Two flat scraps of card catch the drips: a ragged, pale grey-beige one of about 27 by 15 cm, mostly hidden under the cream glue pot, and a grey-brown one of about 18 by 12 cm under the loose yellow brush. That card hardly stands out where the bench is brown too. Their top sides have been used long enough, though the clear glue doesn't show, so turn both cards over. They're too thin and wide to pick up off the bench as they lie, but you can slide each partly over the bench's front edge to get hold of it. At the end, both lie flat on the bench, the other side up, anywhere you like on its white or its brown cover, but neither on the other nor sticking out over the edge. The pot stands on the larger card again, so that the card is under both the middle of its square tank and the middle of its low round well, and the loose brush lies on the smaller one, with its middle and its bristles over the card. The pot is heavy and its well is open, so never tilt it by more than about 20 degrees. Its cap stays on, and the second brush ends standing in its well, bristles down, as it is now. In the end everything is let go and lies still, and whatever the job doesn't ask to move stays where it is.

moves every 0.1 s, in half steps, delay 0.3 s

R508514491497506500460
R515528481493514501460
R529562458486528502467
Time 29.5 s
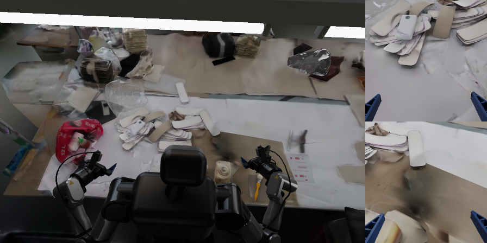C555 R599776382474559576594497534101e588753272 L391776371534557575591502458101e402755268

R542586442481540503486
R547602429477546504495
R548604428477546504500
R547604429477546504500
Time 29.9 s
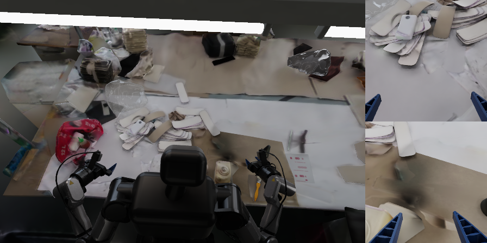C555 R606787375488565575599500516055e583755268 L391776371534557575591502458101e402755268

R548606428476548506500
R545600433477544504500
R543596437479542503500
R529570458486532502500
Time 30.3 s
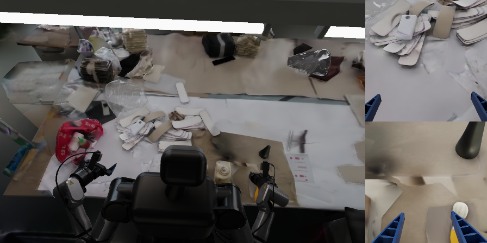C555 R617809360511578562598502480054e573758264 L391776371534557575591502458101e402755268

R517546474491520502500e498504504
R508520491497508503500e509496498
R503506495
hold
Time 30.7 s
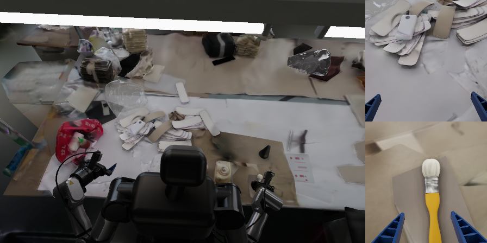C555 R624824351523584549591501457054e568761265 L391776371534557575591502458101e402755268

hold
hold
R507516507
R513530518500496500500
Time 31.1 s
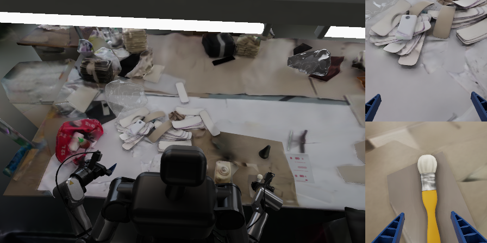C555 R624824350522585548590501457054e570761266 L391776371534557575591502458101e402755268

R518550532500494500500
R523564541500494500500
R514554533
R506536522
R501518510
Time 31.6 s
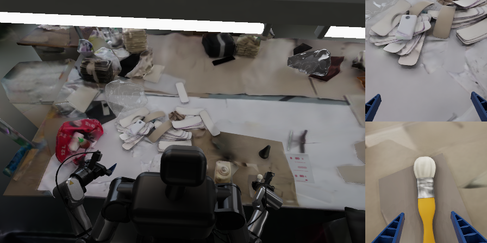C555 R629834355521585549592500460054e572763270 L391776371534557575591502458101e402755268

R500506506
hold
hold
hold
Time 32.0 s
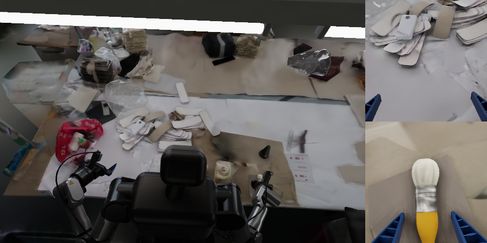C555 R629839357521585549592501460054e573764275 L391776371534557575591502458101e402755268

R499500501500500500460
R500500500500500500460
R500500500500500500460
R500500500500500500477
R500500500500500500477
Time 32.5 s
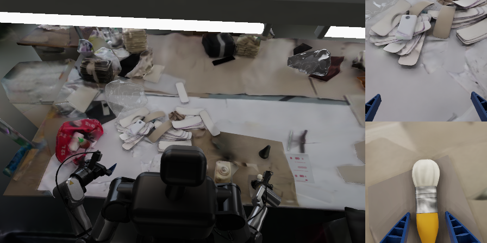C555 R629839357521585549592500460024e573764275 L391776371534557575591502458101e402755268

R500500500500500500477
R500482500
R501462501
R540460500500498497490
R574470496500496497490
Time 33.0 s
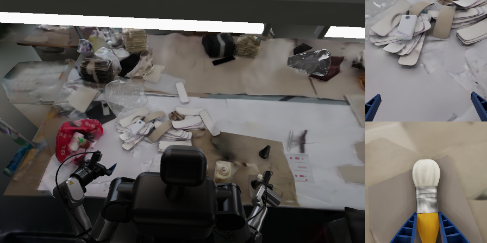C555 R629838358520585549592501461024e575763275 L391776371534557575591502458101e402755268

R604484493499494499490
R613494498500494500490
R603508499500496500490
R585518499500496500490
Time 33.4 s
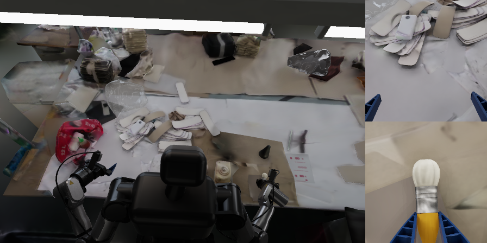C555 R640832357519585549593500465024e582760278 L391776371534557575591502458101e402755268

R545528500
R515530502
R497526503
R497516503
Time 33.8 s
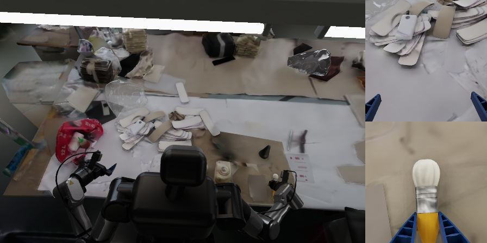C555 R658835357518585550595499467024e592755287 L391776371534557575591502458101e402755268

R500506503
hold
hold
hold
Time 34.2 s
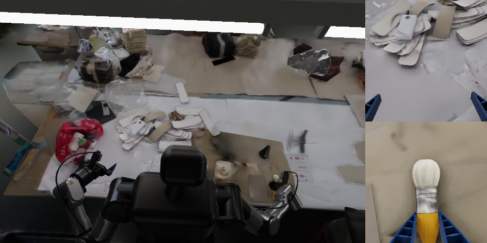C555 R657839357517585550594500467024e593755290 L391776371534557575591502458101e402755268

R500500500501500499521
R500500500500500500521
R499502499500500500517
hold
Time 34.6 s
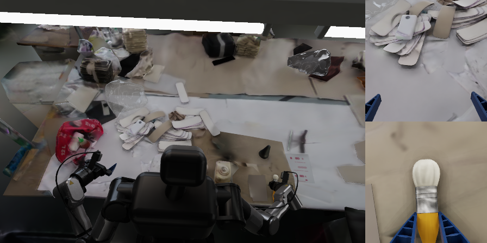C555 R658839357518585550595500467026e593755290 L391776371534557575591502458101e402755268

hold
hold
hold
R496486490
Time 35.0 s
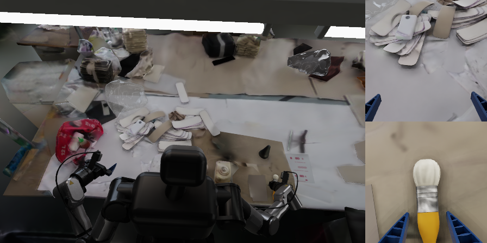C555 R657839357518585550595500467043e592755289 L391776371534557575591502458101e402755268

R494472481
R479456476496496501500
R463446474493492501500
R430460503487476501517
R403482527480466502517
R395488545479464503509
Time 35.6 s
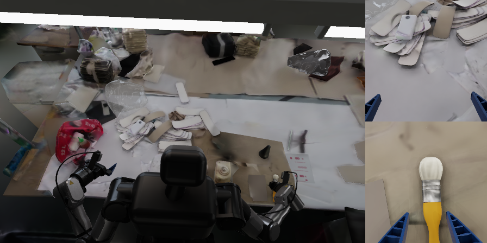C555 R653830354516586549595500470043e592754283 L391776371534557575591502458101e402755268

R402488544479464503500
R430490536486474502500
R454492527493484501500
R480496510496492501500
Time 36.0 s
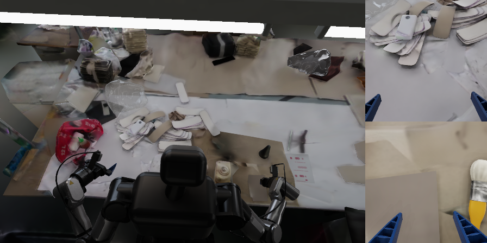C555 R633828360503593537600500493060e592753281 L391776371534557575591502458101e402755268

R493498507e510492502
hold
hold
hold
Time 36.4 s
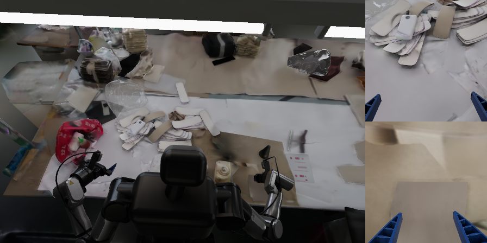C555 R627827363500594535600500501060e594753284 L391776371534557575591502458101e402755268

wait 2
R502508511497502500500
R501518526492502499500
R501534558484504500500
R501546579479506500500
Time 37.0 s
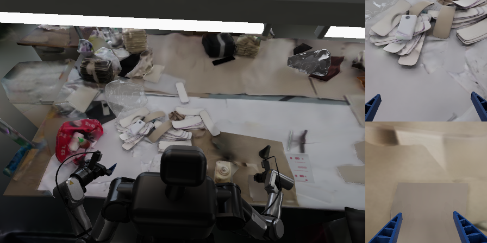C555 R628828363500594533600500500060e595752288 L391776371534557575591502458101e402755268

R497540569489502499500
R496532544e498496555
R498526515e500496521
R500514506
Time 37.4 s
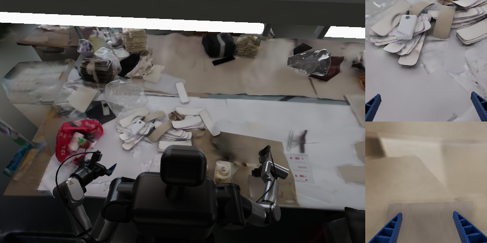C555 R628836374501597522600500497060e596753302 L391776371534557575591502458101e402755268

R500506506
R500506503
R499506501
R499506501
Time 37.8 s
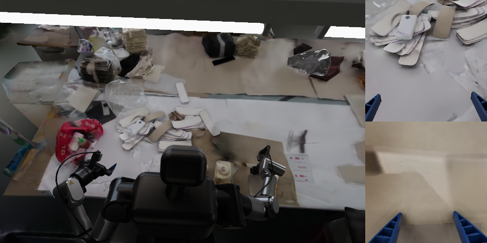C555 R628840376501598522600499497060e596752307 L391776371534557575591502458101e402755268

R499504501
R497504500
R497506500
R497506500
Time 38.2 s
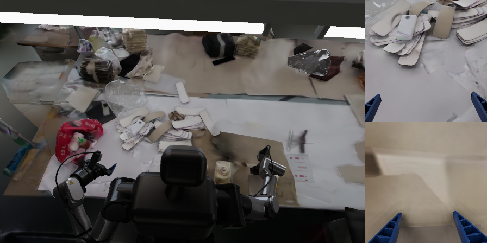C555 R628840376501597522600500497060e595752307 L391776371534557575591502458101e402755268

R497504500
R496504498
R496506498
R496506498
R497504500
R497504500
R496506498
R496502498
R496500498
R495500488
R497502479
R499502474
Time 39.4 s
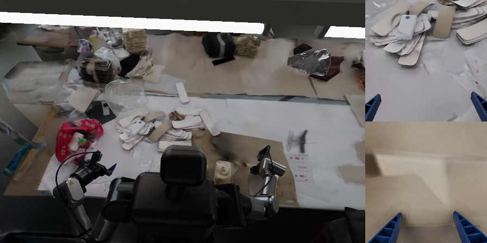C555 R628840376501597523600499497060e596752307 L391776371534557575591502458101e402755268

R499502474
R497502473
R497502473
R499504472
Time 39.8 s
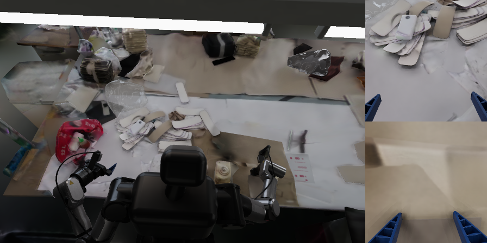C555 R628839372501597523600499497060e596753303 L391776371534557575591502458101e402755268

R499504472
R499502472
R496502471
R498504470
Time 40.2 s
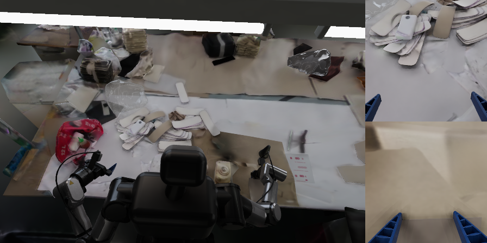C555 R628839368501597523600499497060e596753298 L391776371534557575591502458101e402755268

R498504470
R498504470
R498504470499502501500
R498504470
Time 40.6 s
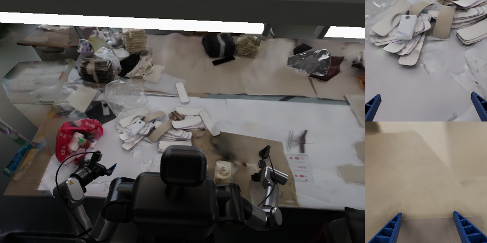C555 R628839363501597523600499497060e596752293 L391776371534557575591502458101e402755268

R496504469
R496506469
R496506469
R498506467
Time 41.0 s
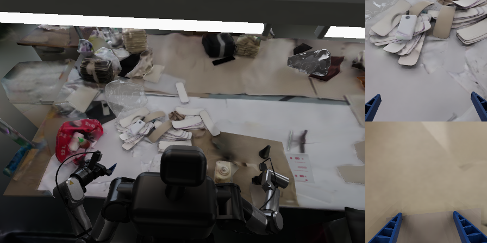C555 R628839359501597523600500496060e595752289 L391776371534557575591502458101e402755268

R498506467
R499488477
R498470486499502501500
R499458472515526511492
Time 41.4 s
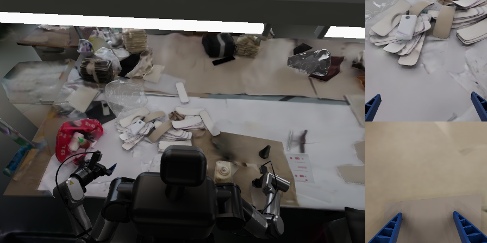C555 R628839354501597524600500496060e595751284 L391776371534557575591502458101e402755268

R498460446530550522492
R501472408537568529500
R502472400541576531500
R502480391539578535500
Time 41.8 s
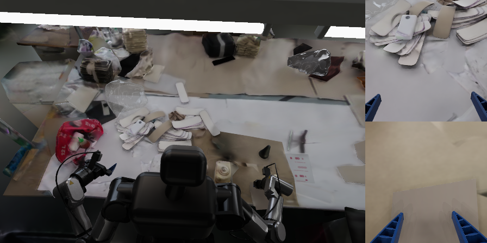C555 R626832349497594533597510479053e590751274 L391776371534557575591502458101e402755268

R501484392540576539500
R502492394537572550500
R501500395536566562500
R503504404535560560500
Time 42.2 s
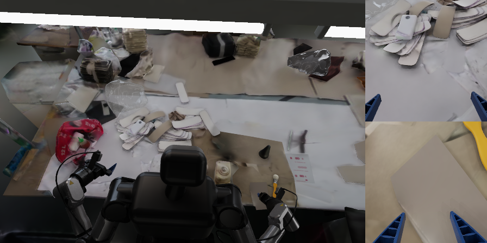C555 R626827330500579561567545442052e575752257 L391776371534557575591502458101e402755268

R501508411532558554500
R501506441523540538500
R499506463514524522500e514494501
R503500489508510509500e513492499
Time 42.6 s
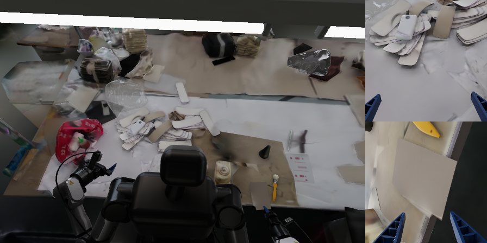C555 R625827310501561579512579440052e568753254 L391776371534557575591502458101e402755268

R498506491
hold
hold
hold
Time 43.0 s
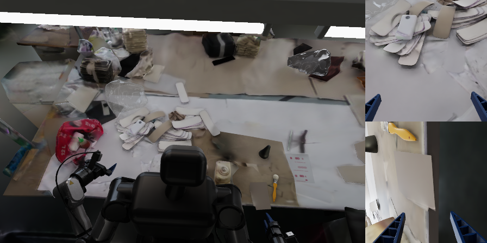C555 R625828305504556583497583444052e570753254 L391776371534557575591502458101e402755268

R499498514496490496508
R500498527492482488508
R502492557485462474505
R501490579475444463500
R504484604473430454500
